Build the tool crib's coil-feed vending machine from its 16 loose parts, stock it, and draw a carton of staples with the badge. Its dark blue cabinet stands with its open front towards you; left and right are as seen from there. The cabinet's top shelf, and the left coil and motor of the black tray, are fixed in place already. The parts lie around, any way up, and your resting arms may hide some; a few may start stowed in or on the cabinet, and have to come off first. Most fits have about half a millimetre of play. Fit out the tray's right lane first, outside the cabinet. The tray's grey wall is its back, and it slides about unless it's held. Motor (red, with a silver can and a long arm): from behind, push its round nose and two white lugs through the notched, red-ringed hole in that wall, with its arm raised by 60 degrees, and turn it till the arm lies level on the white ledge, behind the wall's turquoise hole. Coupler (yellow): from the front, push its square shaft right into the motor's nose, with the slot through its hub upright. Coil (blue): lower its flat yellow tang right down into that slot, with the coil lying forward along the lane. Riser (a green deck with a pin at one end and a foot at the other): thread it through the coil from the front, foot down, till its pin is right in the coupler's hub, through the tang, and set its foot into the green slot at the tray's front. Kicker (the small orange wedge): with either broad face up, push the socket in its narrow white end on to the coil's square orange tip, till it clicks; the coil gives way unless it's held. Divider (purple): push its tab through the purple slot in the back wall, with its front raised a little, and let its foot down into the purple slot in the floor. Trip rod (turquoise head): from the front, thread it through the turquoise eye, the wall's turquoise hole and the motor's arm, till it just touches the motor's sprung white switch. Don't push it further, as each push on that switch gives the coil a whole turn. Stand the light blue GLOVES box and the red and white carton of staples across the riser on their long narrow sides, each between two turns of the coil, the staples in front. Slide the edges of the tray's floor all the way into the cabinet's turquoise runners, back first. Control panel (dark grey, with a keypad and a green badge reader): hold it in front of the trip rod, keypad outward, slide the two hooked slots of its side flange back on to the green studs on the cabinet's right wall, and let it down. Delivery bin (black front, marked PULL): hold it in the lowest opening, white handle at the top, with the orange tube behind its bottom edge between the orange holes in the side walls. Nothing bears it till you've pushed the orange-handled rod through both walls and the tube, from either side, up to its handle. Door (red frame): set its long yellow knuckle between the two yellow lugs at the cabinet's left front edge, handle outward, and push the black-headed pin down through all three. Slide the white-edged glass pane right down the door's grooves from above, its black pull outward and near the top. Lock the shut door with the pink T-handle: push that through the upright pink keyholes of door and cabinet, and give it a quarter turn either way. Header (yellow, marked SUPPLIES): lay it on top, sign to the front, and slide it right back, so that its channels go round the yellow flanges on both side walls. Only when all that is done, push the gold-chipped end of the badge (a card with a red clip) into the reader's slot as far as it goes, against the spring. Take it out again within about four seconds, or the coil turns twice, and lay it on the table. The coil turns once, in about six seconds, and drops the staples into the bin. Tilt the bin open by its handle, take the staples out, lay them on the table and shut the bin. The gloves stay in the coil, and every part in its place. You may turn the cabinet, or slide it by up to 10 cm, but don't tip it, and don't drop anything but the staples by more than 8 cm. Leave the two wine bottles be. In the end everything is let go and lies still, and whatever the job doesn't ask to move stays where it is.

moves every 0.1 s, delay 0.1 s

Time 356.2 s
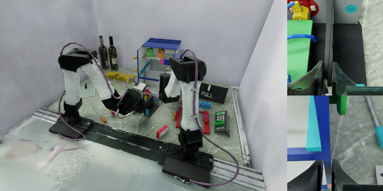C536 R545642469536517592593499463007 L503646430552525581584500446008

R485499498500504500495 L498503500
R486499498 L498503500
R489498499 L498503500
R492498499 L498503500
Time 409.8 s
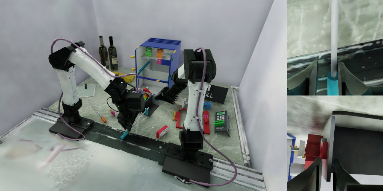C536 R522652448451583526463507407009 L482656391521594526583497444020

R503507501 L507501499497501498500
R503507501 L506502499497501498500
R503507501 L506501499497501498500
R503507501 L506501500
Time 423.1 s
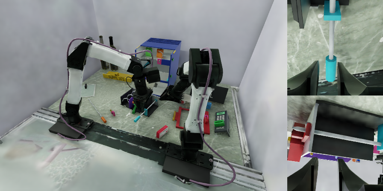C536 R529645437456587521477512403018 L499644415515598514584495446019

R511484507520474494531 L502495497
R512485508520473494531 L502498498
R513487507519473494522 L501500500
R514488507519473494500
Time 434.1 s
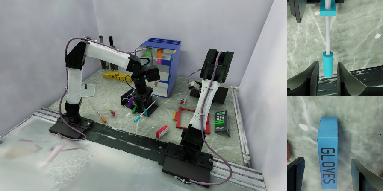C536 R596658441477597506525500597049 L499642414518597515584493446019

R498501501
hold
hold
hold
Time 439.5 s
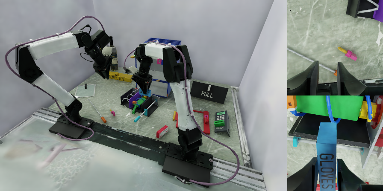C536 R501634442478598503544507590017 L450612447527586542590492458019

R489502528506503499490
R490500525506502499490
R493499521506501500490
R497499516506501499490
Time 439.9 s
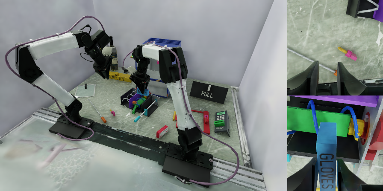C536 R498637447479598504546506589017 L450612447527586542590492458019

R498500514506501499490
R498502514506501499490
R498505515506501500490
R498507514506501499490
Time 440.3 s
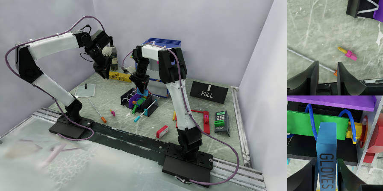C536 R498638448479598505546506589017 L450612447527586542590492458019

R499507513505501499490
R499504512505501499490
R499502512505500499490
R500501512505500499490
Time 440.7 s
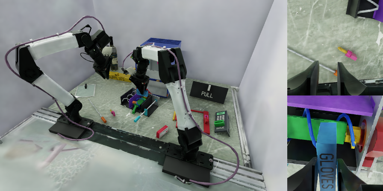C536 R498640448478598505546506588017 L450612447527586542590492458019

R500500511505500499490
R500500511505500499490
R500500510504500499490
R500500507503500499490
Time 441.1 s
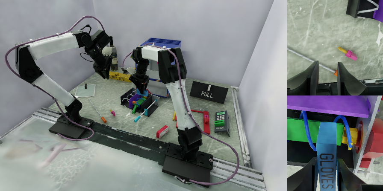C536 R497640450479597507547504588017 L450612447527586542590492458019

R500500505
R499498503
R499496502
R499496501
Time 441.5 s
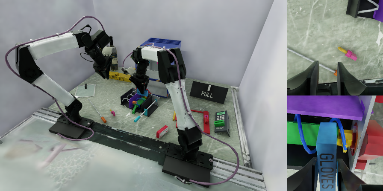C536 R498641451480598509547502588017 L450612447527586542590492458019

R499497501
R499497501
R499497501
R499497501
R499497501
R499498500
hold
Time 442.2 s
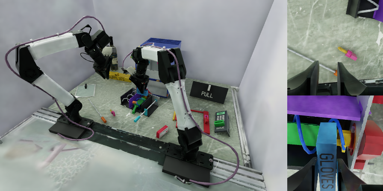C536 R498640451480597510547501588017 L450612447527587542590492458019

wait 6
R501501496500502501490
R501503493501504501490
R501504491501505501490
R501501493502505502490
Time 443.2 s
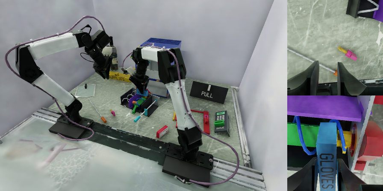C536 R498642450480598508547502588017 L450612447527587542590492458019

R499492499504504502490
R499488503505503503490
R500488502505503502490
R500489501504502502490
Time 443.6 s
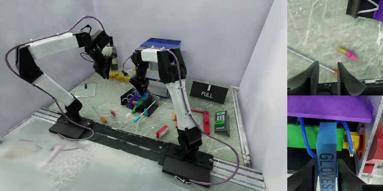C536 R498644449480598508549503587017 L450612447527587542590492458019

R500490501504502502490
R501491501503502501490
R501495501
hold
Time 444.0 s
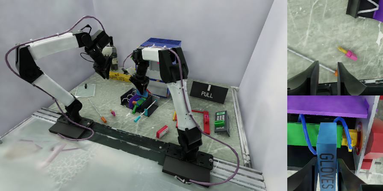C536 R497640449478597512550501586017 L450612447527587542590492458019

R502504500
R502504499
R501503500
R501502500
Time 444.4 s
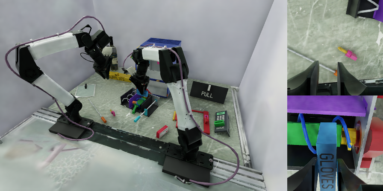C536 R498640449479597512551500586017 L450612447527587542590492458019

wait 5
R500506500
R500510500
R500513500
R500513500
R500512501
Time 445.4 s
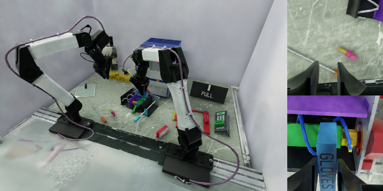C536 R498642449479597512551500586017 L450612447527586542590492458018

R499512502
R500514501
R500514501
R500512501
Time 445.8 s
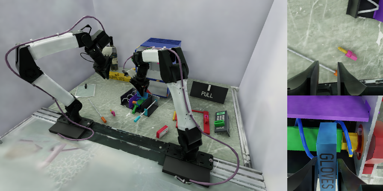C536 R498644449479597512551500586017 L450612447527586542590492458018

R500509501
R500508501
R500507500
R500507500
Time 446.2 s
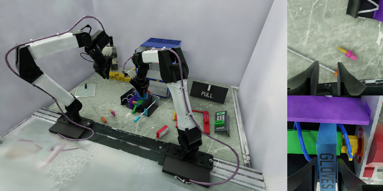C536 R498645449479597513551500586017 L450612447527586542590492458018

R500507500
R500506500
R501506499
R501505499
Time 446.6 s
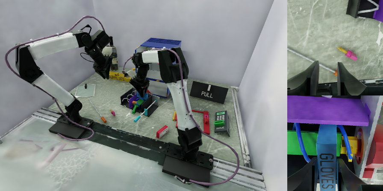C536 R498646450479597513551500586017 L450612447527586542590492458018

R500505499
R500503500
hold
hold
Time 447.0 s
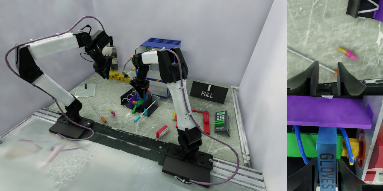C536 R498647449479597512551501586017 L450612447527586542590492458018

hold
R500498501
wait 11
R499501500
R499503500
R500506500
R500508500
R500508500
R500508499
R501508498
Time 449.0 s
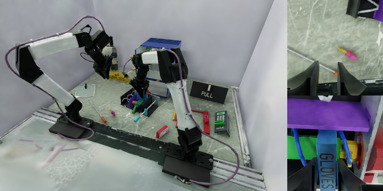C536 R497647450479597513551500586017 L450612447527587542590492458018

R501508497
R501508497
R502508497
R502508497
R501506498
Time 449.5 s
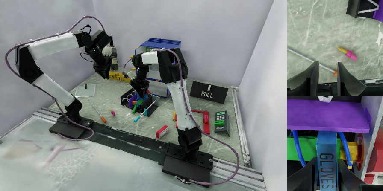C536 R497648450479597513551500586017 L450612447527587542590492458018

R500504498
R500500500
hold
R500499500
R500498500
R500497500
R500496500
R500495500
R500494499
R500494500
R500494500500500500514
R500494500500500500508
R500494500500500500507
